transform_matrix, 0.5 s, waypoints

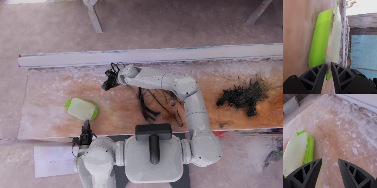R 418 270 112, 4 76 -65, 81 -41 -42, 30. L 203 381 56, 95 7 -30, 30 3 95, 17. Camera -10 32 1239, 31 0 -95, -4 -100 -2
right matrix: 0.584 0.811 0.040 0.418 0.513 -0.406 0.756 0.270 0.630 -0.421 -0.653 0.112; gripper: 0.030
left matrix: -0.080 0.303 0.950 0.203 0.997 0.028 0.075 0.381 -0.004 0.953 -0.304 0.056; gripper: 0.017

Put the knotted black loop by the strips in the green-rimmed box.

right matrix: 0.584 0.811 0.039 0.418 0.513 -0.406 0.756 0.270 0.629 -0.422 -0.653 0.112
left matrix: -0.075 0.308 0.949 0.189 0.997 0.026 0.070 0.380 -0.003 0.951 -0.309 0.059; gripper: 0.026
